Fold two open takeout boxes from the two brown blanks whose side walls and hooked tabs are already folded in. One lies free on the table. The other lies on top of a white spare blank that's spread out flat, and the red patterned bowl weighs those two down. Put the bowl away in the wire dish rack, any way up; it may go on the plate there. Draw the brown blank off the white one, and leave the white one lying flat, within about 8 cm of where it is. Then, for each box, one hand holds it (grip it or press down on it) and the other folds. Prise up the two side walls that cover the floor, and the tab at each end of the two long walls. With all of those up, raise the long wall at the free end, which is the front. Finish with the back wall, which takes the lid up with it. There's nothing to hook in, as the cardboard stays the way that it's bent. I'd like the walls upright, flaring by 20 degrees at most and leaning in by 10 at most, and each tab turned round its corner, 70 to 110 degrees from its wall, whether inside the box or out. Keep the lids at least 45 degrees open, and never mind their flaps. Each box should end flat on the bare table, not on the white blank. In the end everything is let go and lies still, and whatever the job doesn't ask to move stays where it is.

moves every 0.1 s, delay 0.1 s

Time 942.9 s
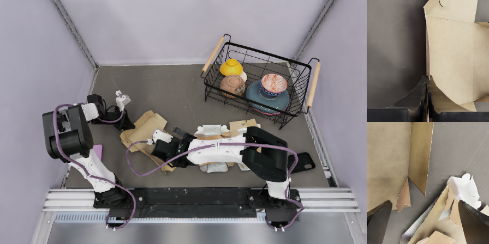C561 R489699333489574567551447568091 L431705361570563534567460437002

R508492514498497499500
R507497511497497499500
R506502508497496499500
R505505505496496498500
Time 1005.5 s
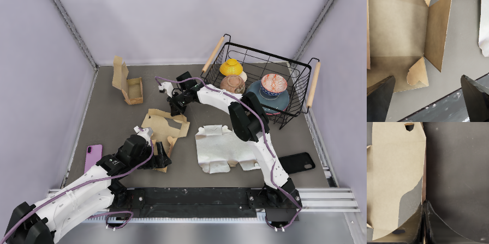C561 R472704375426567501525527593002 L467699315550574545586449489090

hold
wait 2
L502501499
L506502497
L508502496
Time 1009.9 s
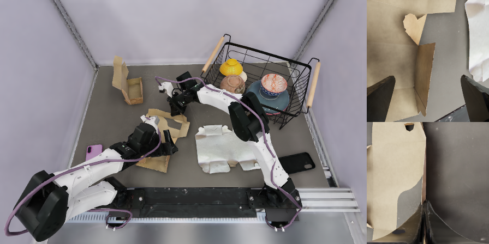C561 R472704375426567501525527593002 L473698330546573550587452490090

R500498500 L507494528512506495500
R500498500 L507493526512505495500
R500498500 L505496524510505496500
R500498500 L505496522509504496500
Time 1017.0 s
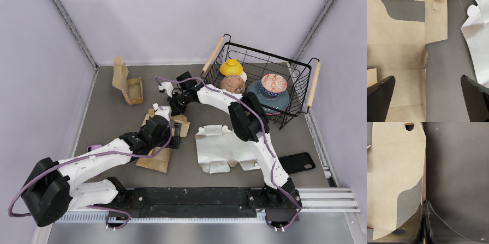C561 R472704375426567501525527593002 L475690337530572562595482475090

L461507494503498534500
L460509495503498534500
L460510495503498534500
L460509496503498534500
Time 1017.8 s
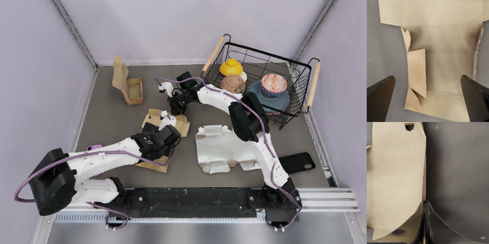C561 R473704374426567501526527593002 L461693334491574567590534474090

L468510501503498519500
L473509502502498512500
L476512502501498509500
L480511503502498507500
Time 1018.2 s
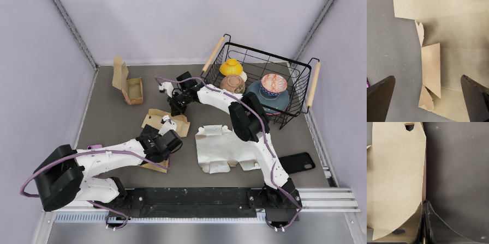C561 R473704374426567501526527593002 L455696333481571568584547474090

L482509504502498506500
L484509503502498506500
L486509503501498505500
L486510502501498505500
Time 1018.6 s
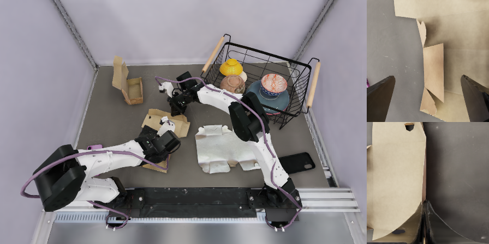C561 R473704374426567501526527593002 L454698334481570569584548475090

L485512501500498506500
L484513500500498506500
L485511500500498506500
L486508500500498506500
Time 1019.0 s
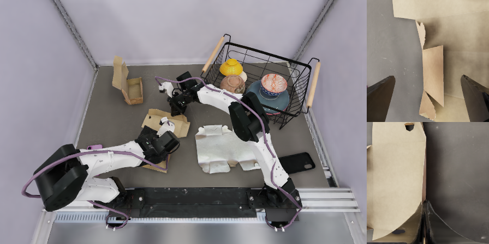C561 R473704374426567501526527593002 L453700335481569569584548475090

L487506500500497505500
L487506500500497506500
L487506499499497506500
L486506499499497506500
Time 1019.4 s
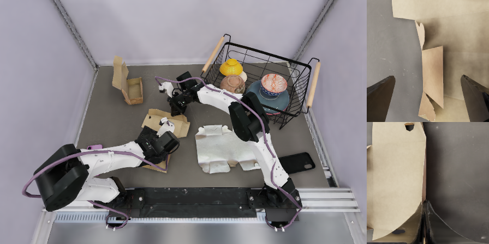C561 R473704374426567501526527593002 L453700335481569570584548475090

L487504499500498505500
L491502499500499504500
L495500499
hold
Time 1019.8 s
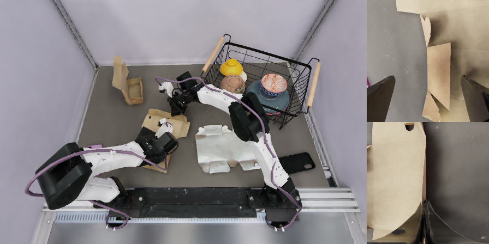C561 R473704374426567501526527593002 L450702334476569569582552476090

hold
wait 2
L495500501500499500500
L489500503500498500500
L484499504
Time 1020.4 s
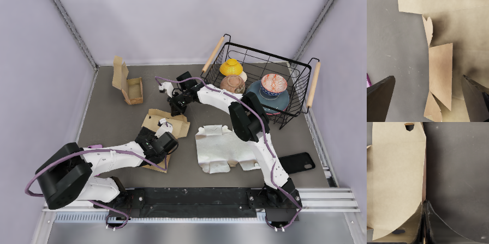C561 R473704374426567501526527593002 L449702335475568569582553477090

L484498504
L487493505501501497500
L488490506501502497500
L487488506500503497500
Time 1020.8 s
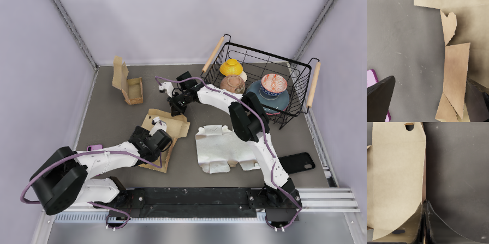C561 R473704374426567501526527593002 L442701336471567568581555480090

L488487505499503497500
L492488504498504497500
L495490502498504497500
L497494500497505498500
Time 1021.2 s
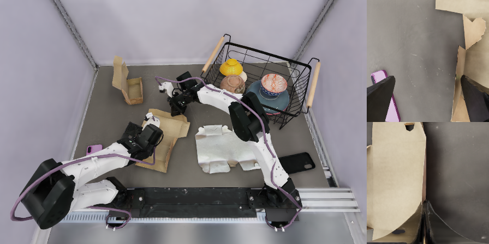C561 R473704374426567501526527593002 L437696338471566569582554482090

L498497500497504498500
L501499499497504498500
L503501498497504498500
L505502498497503497500
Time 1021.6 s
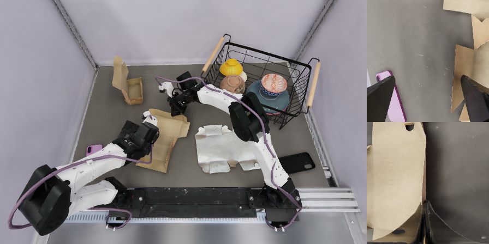C561 R473704374426567501526527593002 L435695339471566569582555481090

L505502498498503497500
L505502498498502497500
L505501498498502497500
L505501498498502497500
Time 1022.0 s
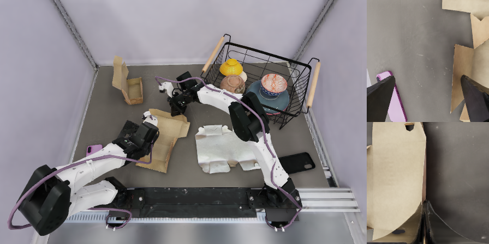C561 R473704374426567501526527593002 L435695339472567569581554480090

L504501499499502497500
L503500500
hold
hold
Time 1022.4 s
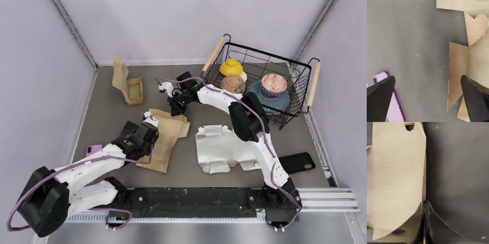C561 R473704374426567501526527593002 L436695338475569568582552477090

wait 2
L508500499
L516500497
L525503508503501500500
L529503519507501499500
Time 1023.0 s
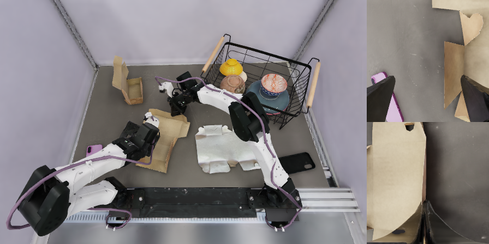C561 R473704374426567501526527593002 L438696337477570568582551475090

L523500523509499499500
L523497528511500497500
L524493529513500495500
L525493529513501495500
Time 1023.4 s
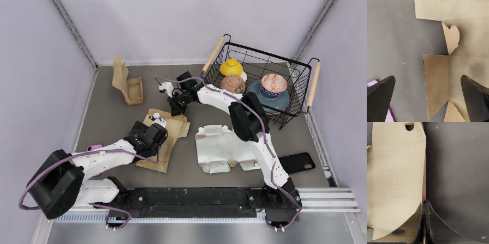C561 R473704374426567501526527593002 L443700341478569569581553474090

L519493522510501497500
L518492520509501498500
L516491519509501498500
L516492518509501499500
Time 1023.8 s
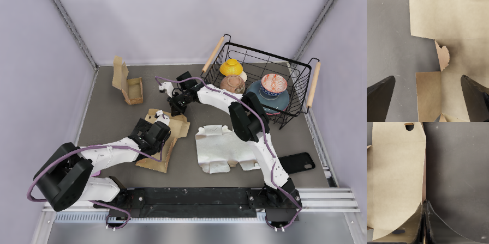C561 R473704374426567501526527593002 L447700345480566573582551476090

L513493515508501499500
L510495513506500499500
L508497513506500499500
L506498511505499500500
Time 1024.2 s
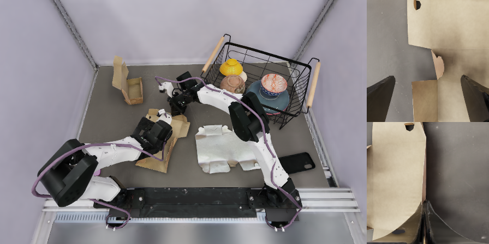C561 R473704374426567501526527593002 L449701348482564575582551476090

L504500510505499500500
L502500508504499500500
L502499508504499500500
L501499506504499500500
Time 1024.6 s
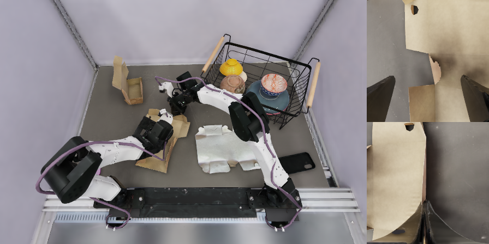C561 R473704374426567501526527593002 L451701349483563576582551476090

L501499504503499501500
L500499503
L500500503
L500500503
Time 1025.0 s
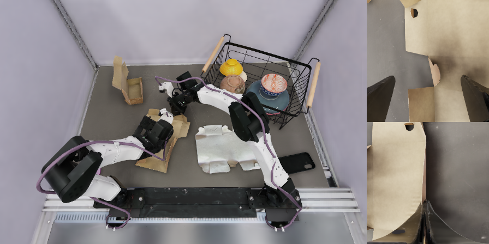C561 R473704374426567501526527593002 L451701350483562576583551476090

L499500502
L499498502
L499498501
hold
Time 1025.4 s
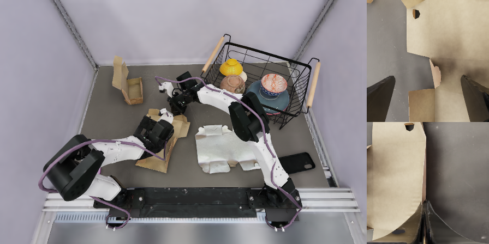C561 R473704374426567501526527593002 L451701350482561577582552478090

hold
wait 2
L497501500
L494501500
L490500501
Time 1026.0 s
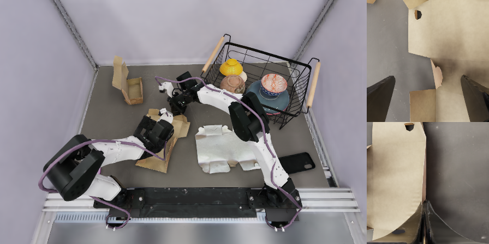C561 R473704374426567501526527593002 L450701350481561577582553479090

L489498503
L487493505
L489488505501502496500
L490485504501502496500
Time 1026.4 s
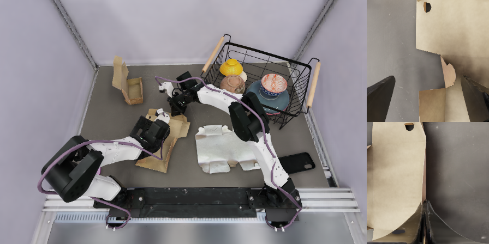C561 R473704374426567501526527593002 L445701351478560577581555480090

L491484503500503496500
L493489502499503497500
L493495499497504498500
L494499498496504499500
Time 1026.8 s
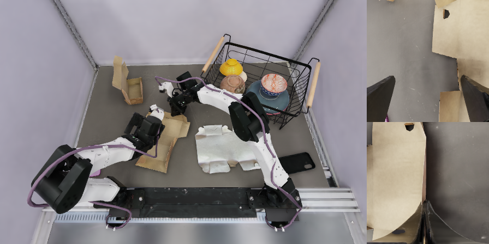C561 R473704374426567501526527593002 L441696353479558579583553483090

L497501497496504499500
L499502496497503499500
L502502496497503499500
L502502496497503499500
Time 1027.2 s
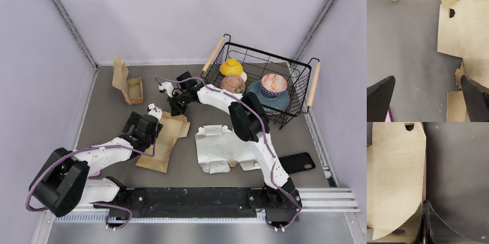C561 R473704374426567501526527593002 L439696353479559578582554482090

L503501497497503498500
L503501497498503498500
L503501498498502498500
L501501499
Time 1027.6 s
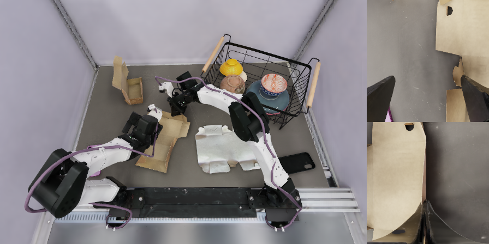C561 R473704374426567501526527593002 L440696352481560578582553480090

L500502499
hold
hold
hold
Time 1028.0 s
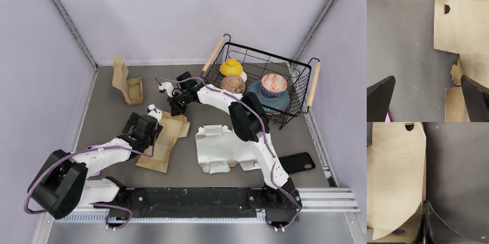C561 R473704374426567501526527593002 L440696352482561577583552478090

hold
L507498496
L514496491
L514497477497500501500
L511497465495499502500
L503495471497497502500
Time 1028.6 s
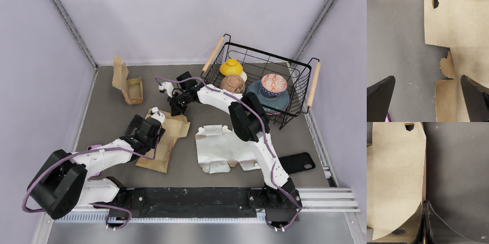C561 R473704374426567501526527593002 L443698348484564575581552473090

L498496467496495503500
L495499464494494504500
L496501459492495505500
L496500460492495505500
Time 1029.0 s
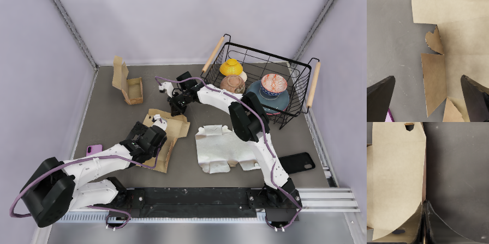C561 R473704374426567501526527593002 L445697337484568571580551469090

L495498472495495504500
L494497475496495504500
L494496479498495503500
L496495482499496503500
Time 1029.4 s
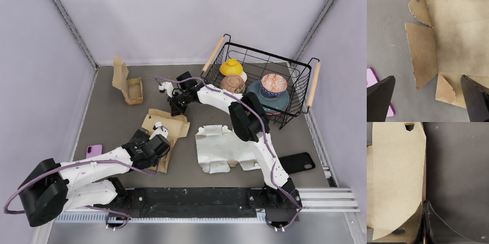C561 R473704374426567501526527593002 L445699328481574565579551465090

L497494485500496503500
L496494487500496503500
L497494490501497503500
L496497494502497502500
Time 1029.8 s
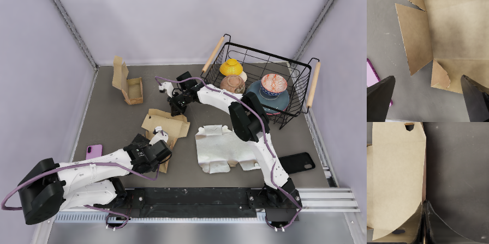C561 R473704374426567501526527593002 L445699322480576562579550464090

L496500497503497502500
L496500499503497502500
L495502499503498502500
L493504500503499503500
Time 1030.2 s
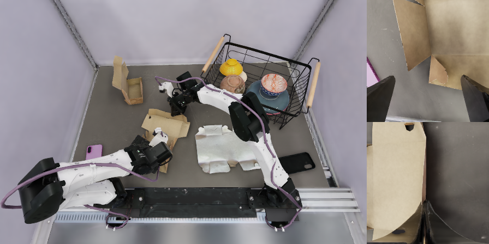C561 R473704374426567501526527593002 L445699321480576561580549465090

L493504500503499503500
L495502502503499502500
L498499503504499502500
L498498503504499502500
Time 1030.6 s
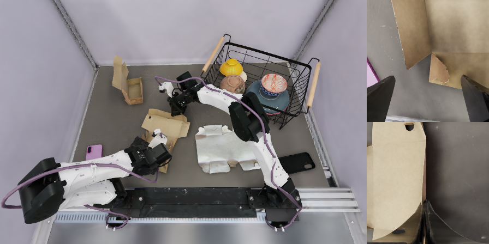C561 R473704374426567501526527593002 L444701320479577561579550465090

L498498503504499502500
L497498503504499502500
L498499502503499502500
L499500501
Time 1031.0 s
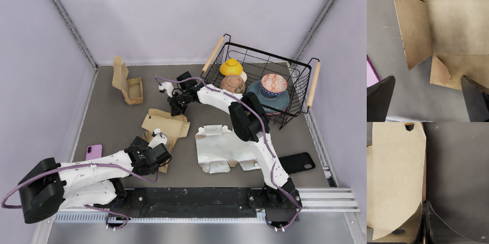C561 R473704374426567501526527593002 L443700321478575562579551466090

hold
hold
hold
L496501501
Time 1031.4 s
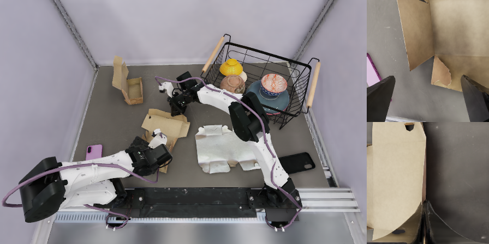C561 R473704374426567501526527593002 L443700321477574563579553468090

L493501502
L489500503
L488498505
L486493506
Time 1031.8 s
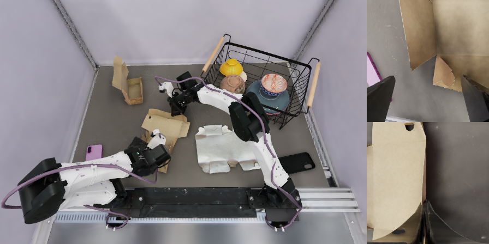C561 R473704374426567501526527593002 L441701321476574563579553468090

L485491506499503500500
L485488506498504500500
L485487506497504500500
L488491503496505501500
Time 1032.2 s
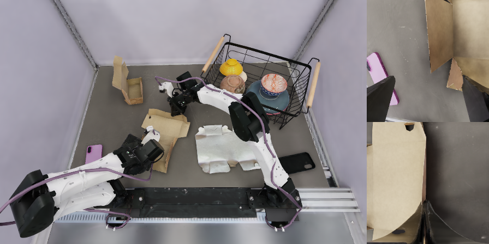C561 R473704374426567501526527593002 L436697324476572565580553472090

L490495502495505501500
L493498500494506501500
L495499499494505500500
L499500498495505500500
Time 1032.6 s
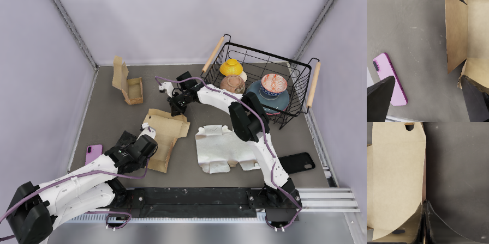C561 R473704374426567501526527593002 L432695326475572565579554472090

L502501498496505499500
L502502497496504499500
L502502497496503499500
L502502497496503499500
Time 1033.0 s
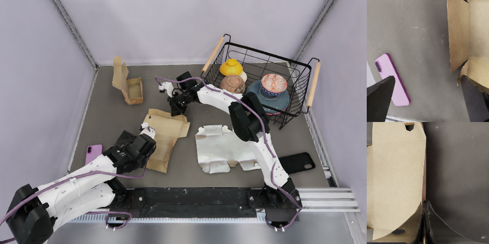C561 R473704374426567501526527593002 L432695326476572565579554470090

L502501498497502499500
hold
hold
hold
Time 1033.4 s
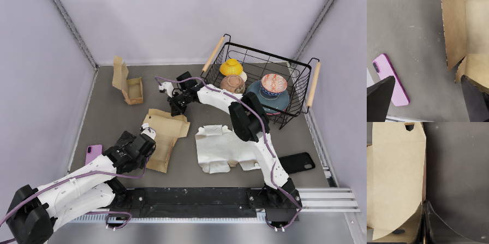C561 R473704374426567501526527593002 L432696325477574563578553466090

L500498501
L500498501
L501498502
L501498502
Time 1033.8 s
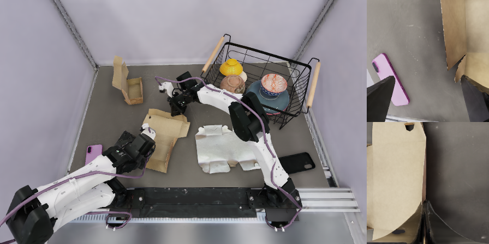C561 R473704374426567501526527593002 L432696325478575563578552466090

L501498502
L501499501
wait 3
L509499501
L519497502
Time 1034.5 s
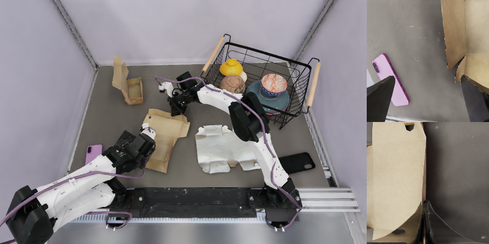C561 R473704374426567501526527593002 L433695325478574563579552466090

L520501501502499494500
L515508498503498488500
L508513495504496482500
L510515494505498477500
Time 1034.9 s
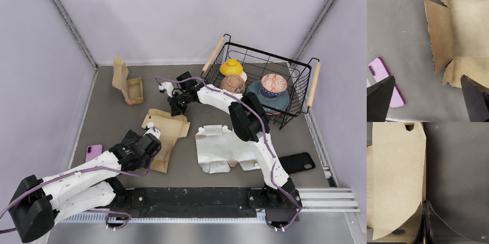C561 R473704374426567501526527593002 L438696325481575563580549465090

L512518494504498476500
L514520494503499477500
L513520496502500482500
L511519498501500488500
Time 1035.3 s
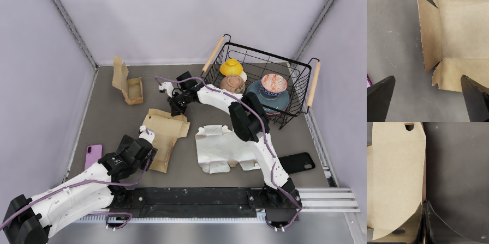C561 R473704374426567501526527593002 L439699323495574567589534469090

L509515500500500492500
L507514501500500495500
L506513501500500496500
L504513500500500496500
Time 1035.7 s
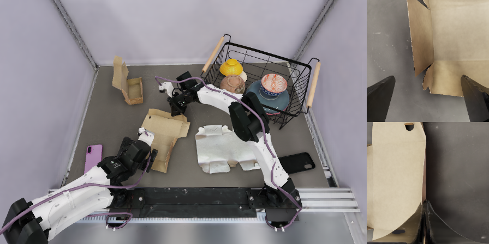C561 R473704374426567501526527593002 L441702323499574567590529469090

L504513500500500496500
L503513500500500496500
L503512500501500497500
L503511500
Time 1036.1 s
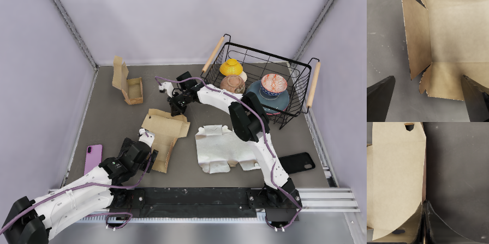C561 R473704374426567501526527593002 L441704323500574567591528469090

L503510499
L502508499
L501507499
L501506499
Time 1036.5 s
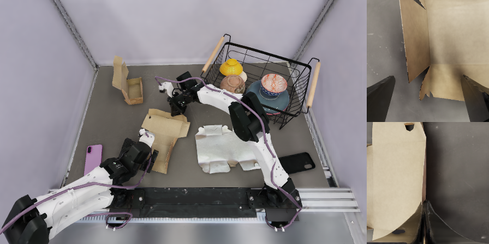C561 R473704374426567501526527593002 L441705323501574568591528469090

L501506499
L501506499
L500505498
L499505497
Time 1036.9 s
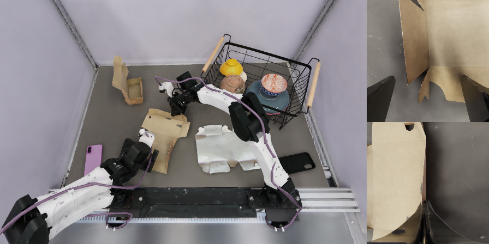C561 R473704375426567502526526593002 L442706324502572569591527470090

L498505496
L498505496
R500494500 L498505496
R501488500 L498506496
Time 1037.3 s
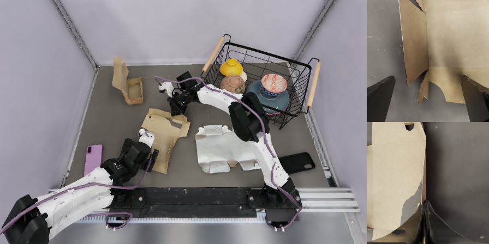C561 R473704375426567502526526593002 L442706324502572569592526470090

R501478499 L497506496497500501500
R500468498 L497506496497500501500
R500455495 L497506495497500501500
R498444493 L498506494497501502500
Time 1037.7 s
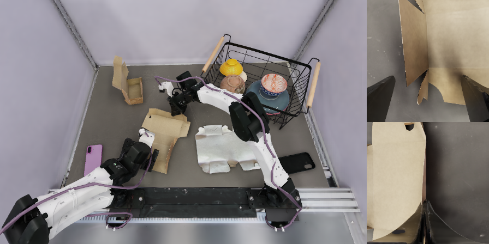C561 R473703375427568501526526593002 L442706324502572570592526470090

R498435489 L497506494497501502500
R497431486 L497506494496501502500
R495432481 L495506494496500503500
R494434478 L496506494496501503500
